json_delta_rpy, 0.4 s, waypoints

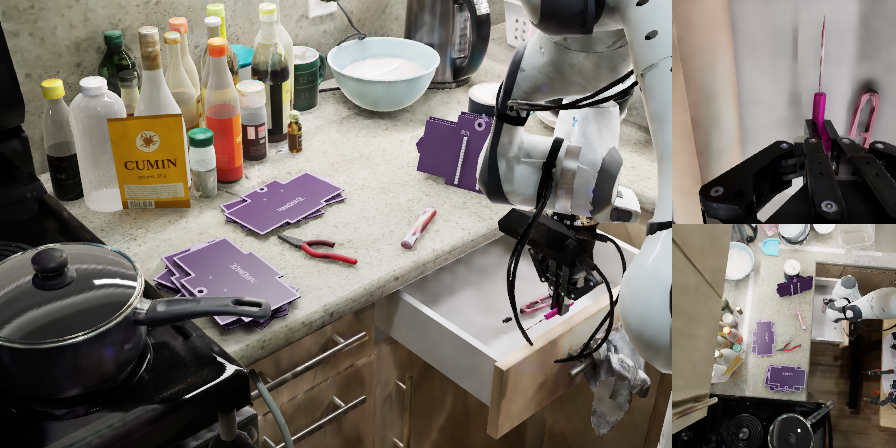R 420 -331 -95, -2 0 -100, 100 1 -2, 9. Camera -243 638 764, 66 -52 -54, -62 -78 0

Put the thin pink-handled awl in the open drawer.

{"arm": {"position": {"x": 5.3, "y": -3.1, "z": -10.0}, "rotation": {"roll": 0.0, "pitch": -0.9, "yaw": -0.1}, "grip": 0.00}}
